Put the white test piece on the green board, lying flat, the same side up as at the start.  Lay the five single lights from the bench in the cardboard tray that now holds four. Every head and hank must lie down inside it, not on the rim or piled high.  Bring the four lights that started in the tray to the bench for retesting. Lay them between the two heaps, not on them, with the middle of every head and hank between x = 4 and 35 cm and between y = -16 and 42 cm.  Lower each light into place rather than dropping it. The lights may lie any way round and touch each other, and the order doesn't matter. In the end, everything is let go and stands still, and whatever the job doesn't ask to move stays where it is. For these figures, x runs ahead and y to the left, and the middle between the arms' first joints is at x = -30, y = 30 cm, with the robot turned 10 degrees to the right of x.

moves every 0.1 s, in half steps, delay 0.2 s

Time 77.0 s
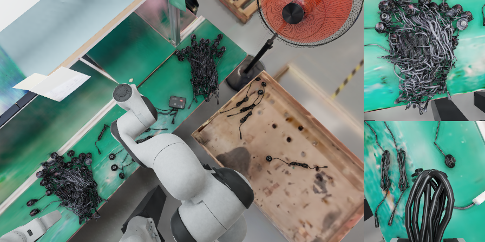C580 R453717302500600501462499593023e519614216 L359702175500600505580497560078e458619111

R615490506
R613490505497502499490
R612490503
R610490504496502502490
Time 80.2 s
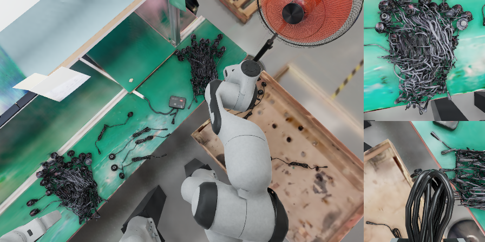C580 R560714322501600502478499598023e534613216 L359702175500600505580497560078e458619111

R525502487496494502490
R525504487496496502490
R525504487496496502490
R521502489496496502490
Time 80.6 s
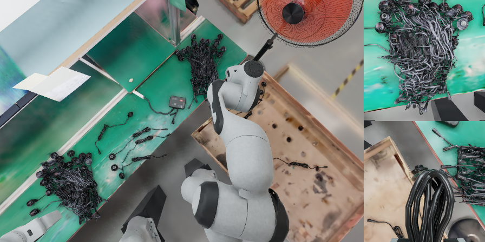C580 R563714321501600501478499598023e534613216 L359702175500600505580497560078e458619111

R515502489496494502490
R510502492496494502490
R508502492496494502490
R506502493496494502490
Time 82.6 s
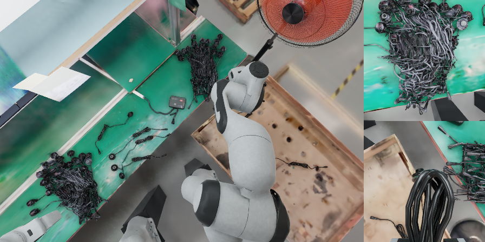C580 R567715319499600499477500597023e535613216 L359702175500600505580497560078e458619111

R560536427503508497490
R560536425505508496490
R558534421505506496490
R559532419505506496490
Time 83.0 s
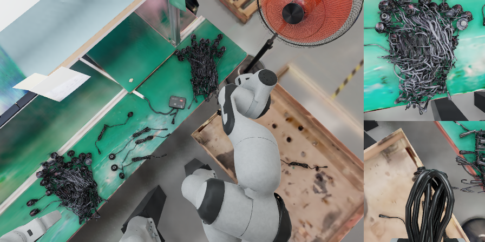C580 R577721311498600498482502598023e536613215 L359702175500600505580497560078e458619111

R557528419504506494490
R557526419506506493490
R557526419506506493490
R555526420506504493490
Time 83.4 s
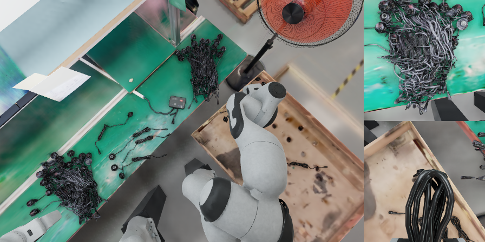C580 R587727301497600498486502599023e538613214 L359702175500600505580497560078e458619111

R555528418503504492490
R555528420503504492490
R554528423503506492490
R555530425504506494490
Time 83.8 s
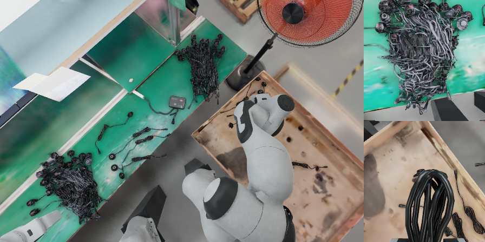C580 R596731291497600498490501600023e540613213 L359702175500600505580497560078e458619111

R557534424501504493490
R556536427501504493490
R558542428501504493490
R559544429500504494490
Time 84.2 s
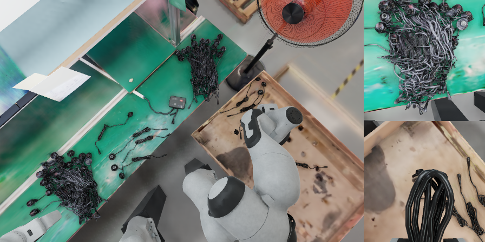C580 R605735281497600500495500600023e542613212 L359702175500600505580497560078e458619111

R560546431500504494490
R560546431500506496490
R561548433500506496490
R560546436500506496490
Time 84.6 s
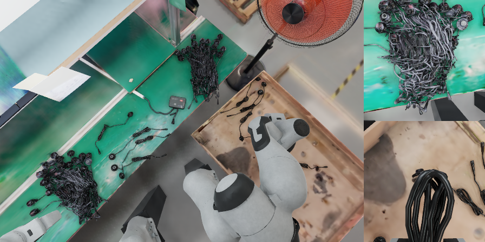C580 R615739270498600500498500600023e545614213 L359702175500600505580497560078e458619111

R564546441500506496490
R568546445500506496490
R572546450500506496490
R580548458
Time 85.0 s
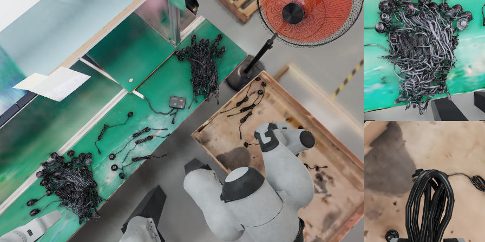C580 R623745260498600500502500600023e550615217 L359702175500600505580497560078e458619111

R587552463
R590554471
R594556480
R597558489
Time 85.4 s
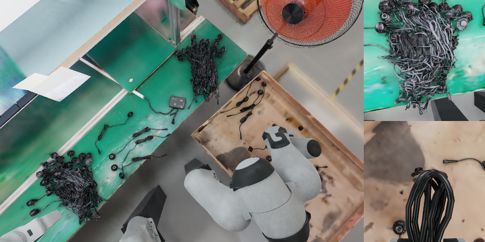C580 R633751253498600502504498600023e557619223 L359702175500600505580497560078e458619111

R596558496
R598560500
R598560502
R597558503
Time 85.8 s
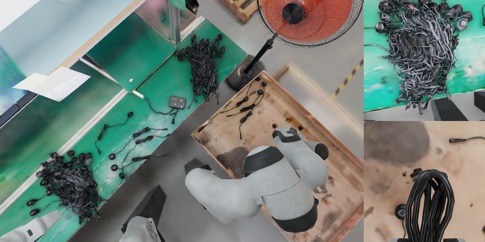C580 R646758251499600501504499600023e567625230 L359702175500600505580497560078e458619111

R597558503
R592562502e572572541
R588564502e570576538
R588568502
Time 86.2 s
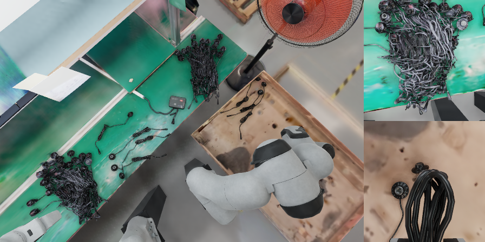C580 R659764251500600501504499600023e577633234 L359702175500600505580497560078e458619111

R588570504
R580568505
R575572503
R573578504
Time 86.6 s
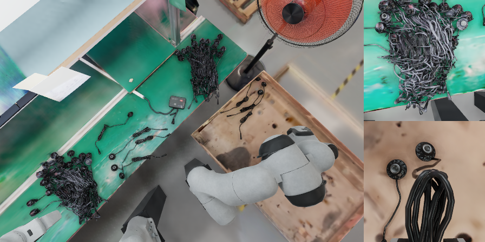C580 R670774250500600500504500600023e586643238 L359702175500600505580497560078e458619111

R565572505
R567576504
R567578504
R561568505
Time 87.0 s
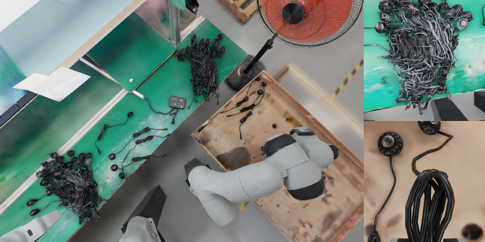C580 R678784250499600500504500600023e594654239 L359702175500600505580497560078e458619111

R559562506
R557554506
R560548507
R564544508
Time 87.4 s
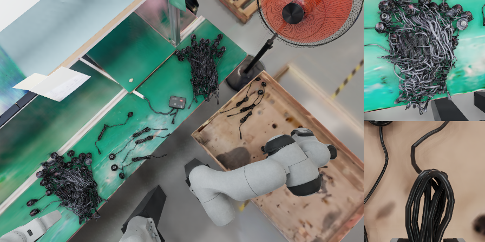C580 R685794249499600500504500600023e600664239 L359702175500600505580497560078e458619111

R561538507
R557534506
R544528506
R531522506
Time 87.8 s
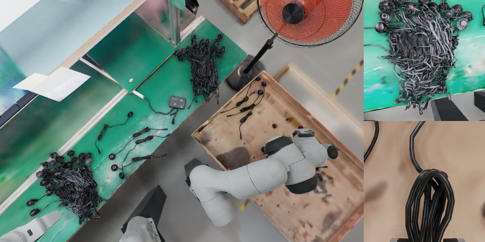C580 R692800249499600501504499600023e603673239 L359702175500600505580497560078e458619111

R520512507497500499525
R514504507497500499525
R511498506497500499520
R511496506
